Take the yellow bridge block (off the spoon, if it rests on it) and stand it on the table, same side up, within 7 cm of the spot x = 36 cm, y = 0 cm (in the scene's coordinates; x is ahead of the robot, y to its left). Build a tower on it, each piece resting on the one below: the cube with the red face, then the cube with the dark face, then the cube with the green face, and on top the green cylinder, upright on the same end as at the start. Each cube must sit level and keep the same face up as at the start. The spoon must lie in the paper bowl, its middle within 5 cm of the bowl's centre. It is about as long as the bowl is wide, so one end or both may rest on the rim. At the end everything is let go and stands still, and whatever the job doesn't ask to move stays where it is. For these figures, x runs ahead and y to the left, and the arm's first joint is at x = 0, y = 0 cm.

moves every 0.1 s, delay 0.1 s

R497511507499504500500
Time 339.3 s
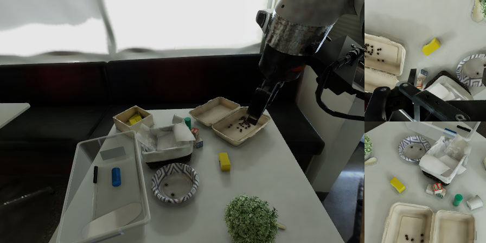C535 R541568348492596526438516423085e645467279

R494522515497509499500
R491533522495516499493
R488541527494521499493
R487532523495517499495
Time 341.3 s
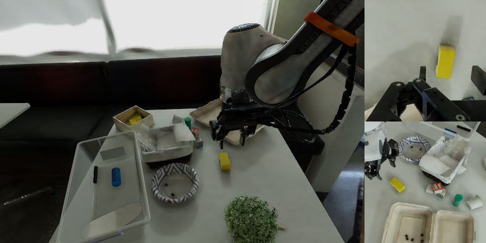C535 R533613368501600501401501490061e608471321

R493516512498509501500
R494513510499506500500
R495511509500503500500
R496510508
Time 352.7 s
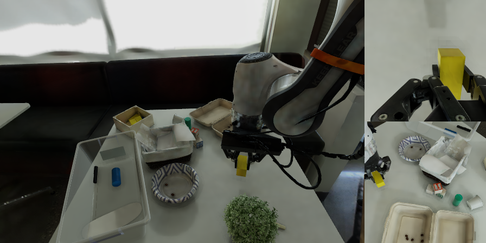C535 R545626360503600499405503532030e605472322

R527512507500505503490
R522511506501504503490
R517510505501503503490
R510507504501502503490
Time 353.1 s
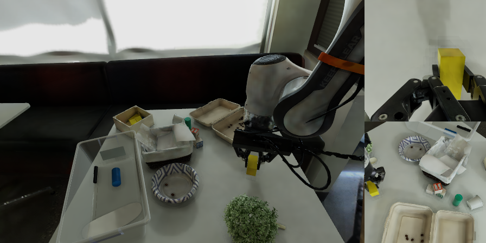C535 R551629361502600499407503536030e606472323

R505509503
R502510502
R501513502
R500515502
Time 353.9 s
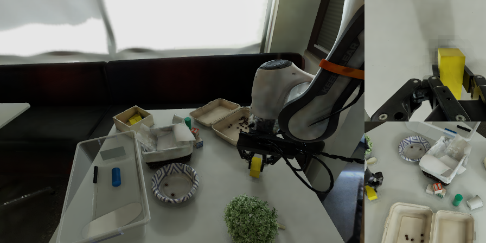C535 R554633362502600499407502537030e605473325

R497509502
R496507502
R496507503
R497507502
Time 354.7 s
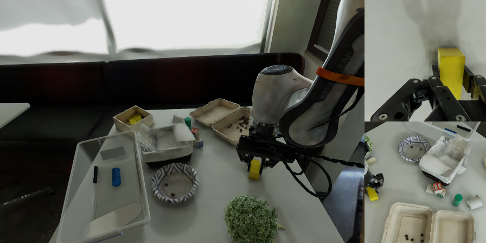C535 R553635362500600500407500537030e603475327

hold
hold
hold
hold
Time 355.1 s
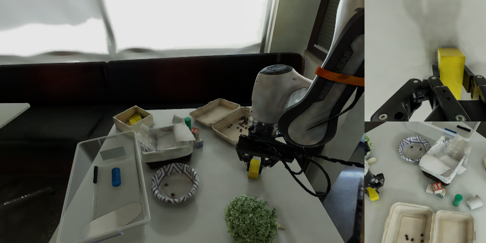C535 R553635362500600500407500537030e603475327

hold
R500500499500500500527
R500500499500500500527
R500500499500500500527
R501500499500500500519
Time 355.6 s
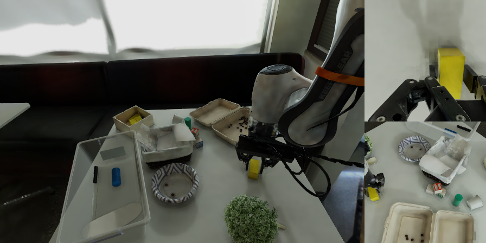C535 R553635362500600500407500537046e603475327

R501500499500500500511
hold
hold
hold
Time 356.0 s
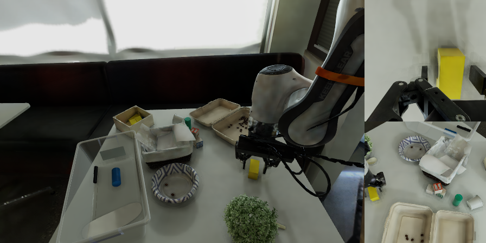C535 R553635362500600500407500537057e604474326

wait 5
R500486500
R499472500
R493466495495494501500
R489464488490488502500
R485469484486482504500
R482476483484479504500
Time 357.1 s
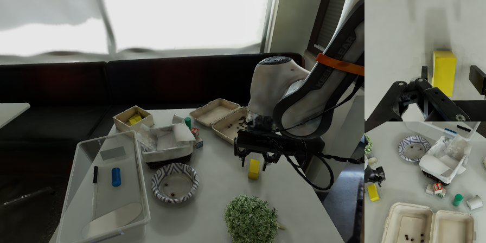C535 R549627359498600492404501527057e607472323

R480483482483478504500
R477488481482478503500
R475491480481478503500
R472494480480478503500
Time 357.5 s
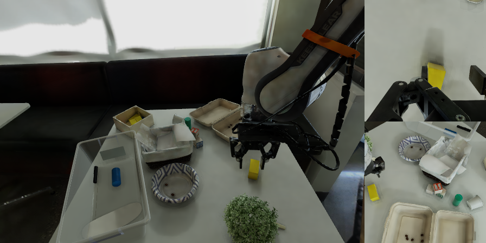C535 R546623354501598479400502508057e608472324

R471497479479478502500
R469499479478478502500
R468500479478479501500
R468500479478479500500
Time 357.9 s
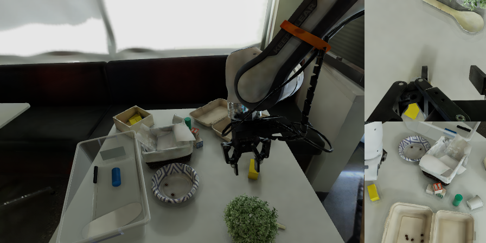C535 R539622346510592462402503483057e604476330

R469501479478478498500
R470502480479478497500
R471504480481479497500
R473506481483481497500
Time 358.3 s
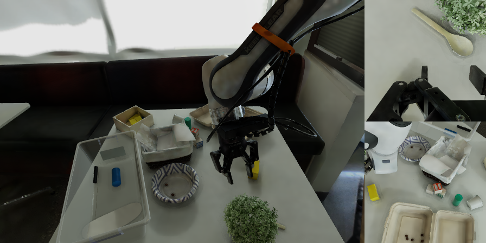C535 R534623341522584451406504465057e598483337

R476506483485484498500
R481506486488489499500
R486505489491493500500
R490504491494496501500
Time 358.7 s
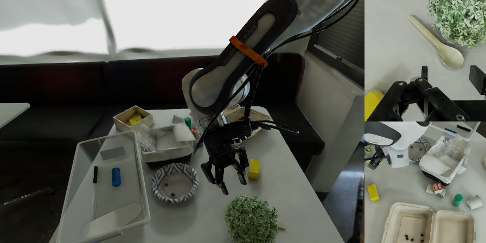C535 R530626336531578446411503454057e592490341

R492502492495497502500
R493501492496497502500
R493501492496497502500
R493501493497498502500
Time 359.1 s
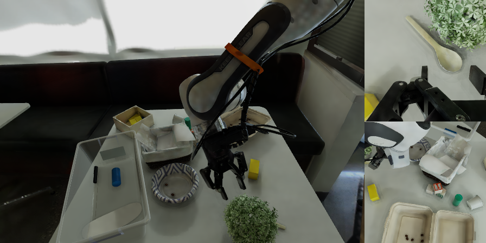C535 R530628334532577445412503453057e590492343

R492500495497498502500
R492498497497498503500
R492498498497499503500
R492497498498499503500
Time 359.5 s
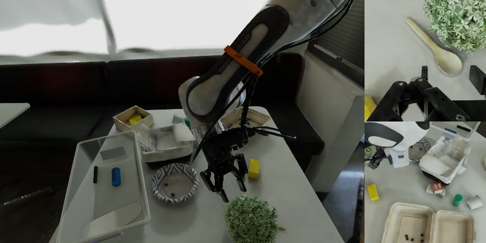C535 R530628333532577445412503453057e590492343

R492497498498499503500
R493498498498499503500
R494498499498499502500
R497499499
hold
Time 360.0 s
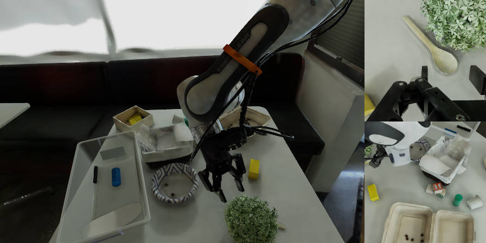C535 R528628333532577445413501451057e590493343

hold
hold
hold
R500498499
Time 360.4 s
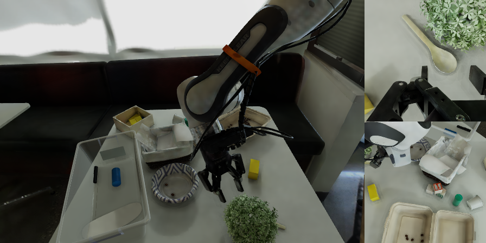C535 R528628333531577444413500451057e590493343

R500498499
R500498499
hold
hold
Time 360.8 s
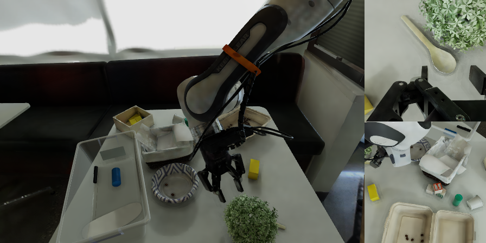C535 R528628333531577444413500452057e590493343

hold
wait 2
R499507497
R498514494
R500519490
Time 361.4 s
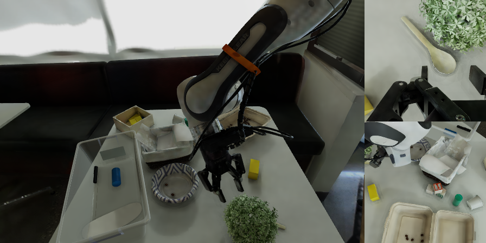C535 R529628332532576443413500451057e589494344

R501521488
R501520490
R502518491
R503516493
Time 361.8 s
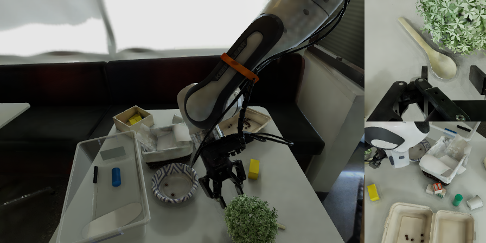C535 R529632329532575442413500451057e588496345

R503514494
R502511496
R504509496
R506507496
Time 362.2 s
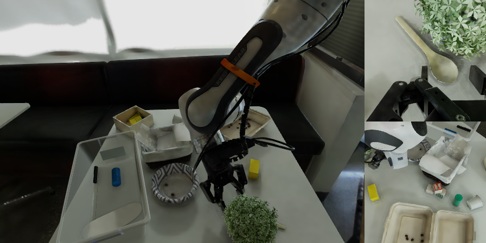C535 R530634328532575442413500451057e587497345

R509506496
R507505497503500501500
R506504498503500501500
R504502500503500501500
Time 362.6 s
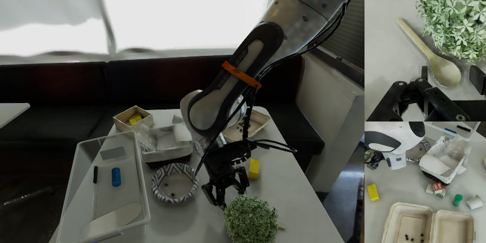C535 R531635327533575442413500451057e587497345

R503502501503500501500
R503502501503500501500
R503502501503500501500
R503501501503500501500
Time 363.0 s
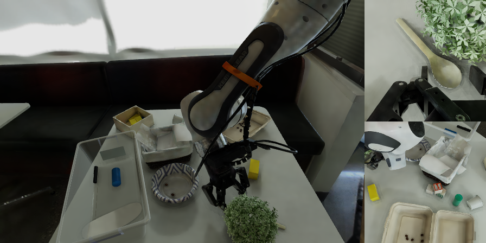C535 R531636326532575442413500451057e588496345

R503500501
R503498501
R502498501
R501499501
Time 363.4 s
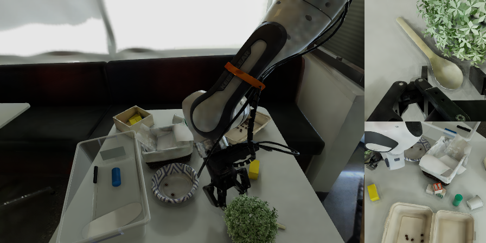C535 R532635326531576443413500451057e588495344

hold
hold
hold
hold
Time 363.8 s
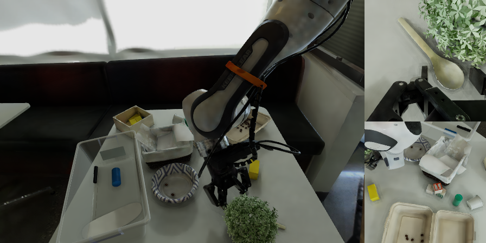C535 R532635327532577444413500451057e588495343

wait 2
R499502500500501500494
R499502500500501500494
R499502500499500500460
R499502499499500500460
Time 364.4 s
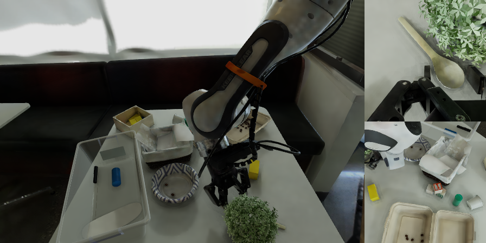C535 R532635327532577444413500451048e588495343

R499502499499500500460
R499502499499500500462
R499502499499500500464
R499502499499500500464
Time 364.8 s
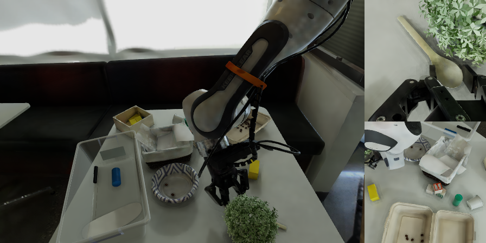C535 R532635327532577444413500451037e588495344

R499502499499500500464
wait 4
R498496506
R498489513499501500490
R496488526499508500490
R495486537499514500490
R495487545499518500490
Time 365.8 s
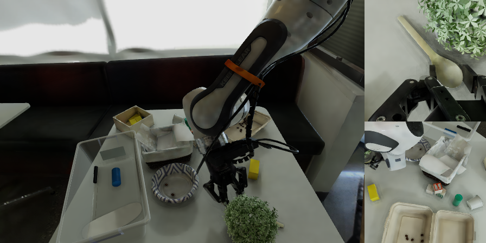C535 R530635331527577443410500456037e589495345

R497489545499519499490
R498490533499515499490
R497493526499513498490
R496495520499511498490
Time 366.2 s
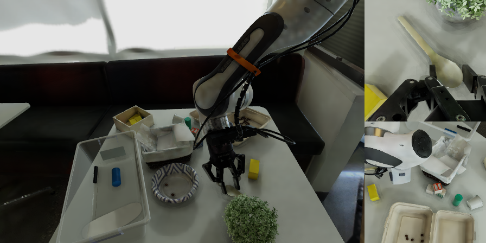C535 R530633344516577439404498472037e593495348

R495497518499510498490
R496497517499509498490
R497497515499508498490
R498499512499506498490
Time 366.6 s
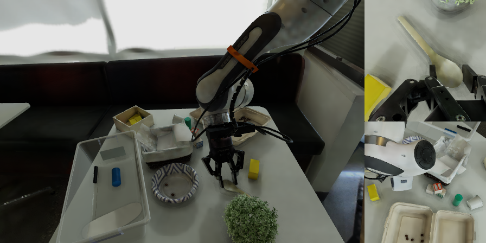C535 R529634349511577437402499481037e593497350

R498500510499504498490
R498502509500503499490
R498502509
R498502508
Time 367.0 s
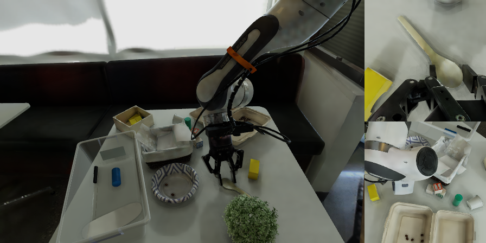C535 R528635350510577437401499483037e594498351

R498501508
R499501507
R499501506
R499501506
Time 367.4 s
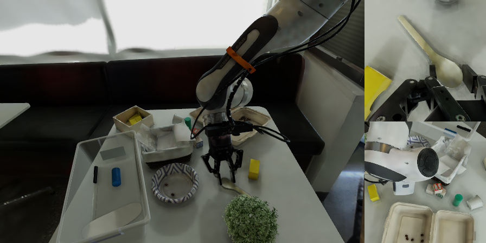C535 R528635351510577437401499483037e593498351

R499501506
R499501506
R500501505
R500501504
R501501504
R501501503
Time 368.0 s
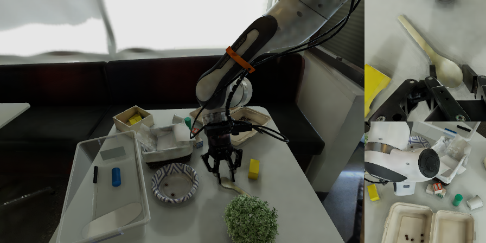C535 R528635351510577436401499484037e593498352

R501501503
R501501503500500499517
R501501503500500499517
R501501503500500499517
R501500502500500499511
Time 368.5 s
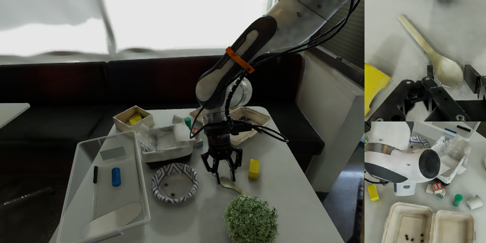C535 R528636352509576436401499485053e593499352

R501498501
R501496500
R502496499
R502496499
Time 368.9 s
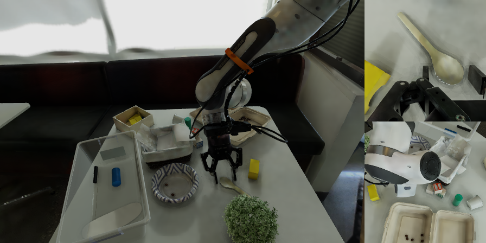C535 R528637353510577436401500485054e593500352

R502496498
R501496498
R501496498
R501497499
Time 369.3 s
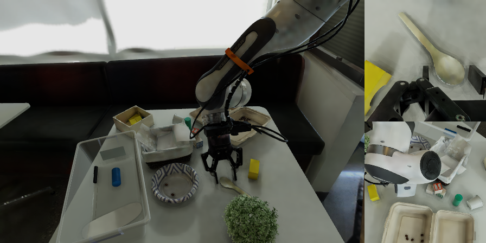C535 R528636352510576436401500484054e593499352

R501489499502498500500
R502482499503497501500
R504482496509491502500
R508485494513487503500
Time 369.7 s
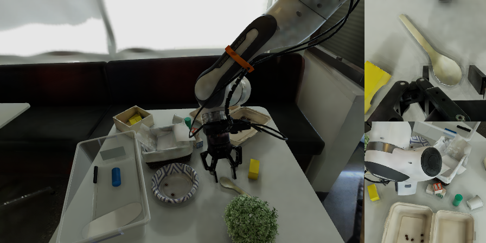C535 R527633353512578438402500481054e593497350

R511491490517483504495
R511496489519481506495
R512498488520480508494
R513499488520480509500
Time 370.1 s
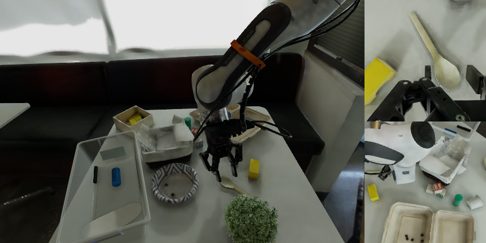C535 R529631350518588457407501463048e594489342

R514498489519479511500
R515498490518479511500
R515498491517479512500
R514498491517479513500
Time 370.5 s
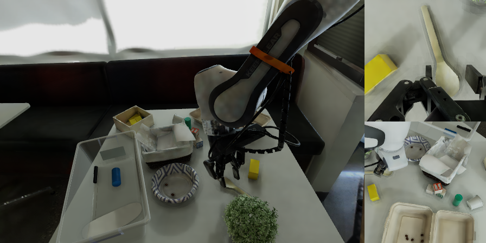C535 R531632348516596477416501446047e596482334

R514498491516478514493
R514498491516478514493
R515501491511484511495
R515504491507489507500
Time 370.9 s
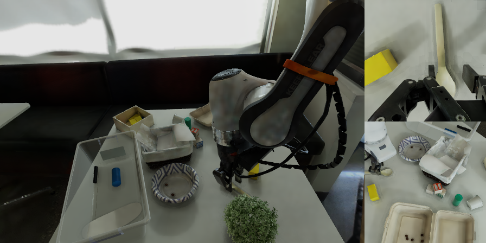C535 R533632345509599491426500433040e597479329

R512506493504494505500
R508505497503496503500
R504506499502497503500
R502506500502498502500
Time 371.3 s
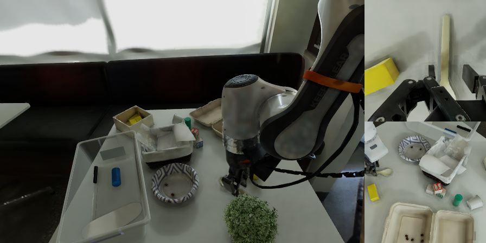C535 R536634343507600494429501429040e598477327

R500508500501499502500
R500509500
R501509498
R502509497
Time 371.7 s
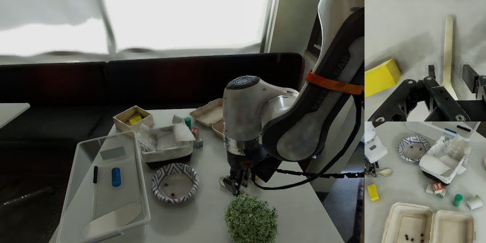C535 R537635343507600494430501429040e598477327

R502508497
R500507498
R499506499
R498505499
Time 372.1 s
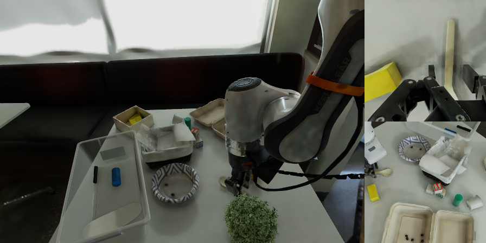C535 R538636343507600494430501429040e597478327

R498505499
R499505499
R500504499
R500502500
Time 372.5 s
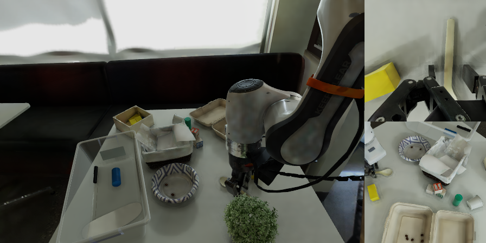C535 R537637342506600495430500429040e597478327

hold
hold
hold
hold
R500499500501500500461
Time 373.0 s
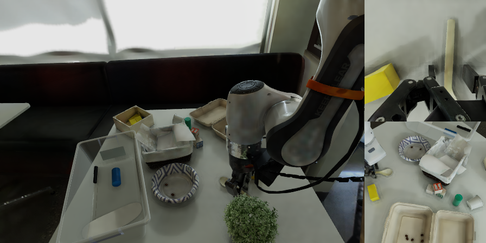C535 R537637342505600495430500429038e596478327

R500499500501500500461
R500499500500500500464
R501497499500500500473
R503497500500501500482
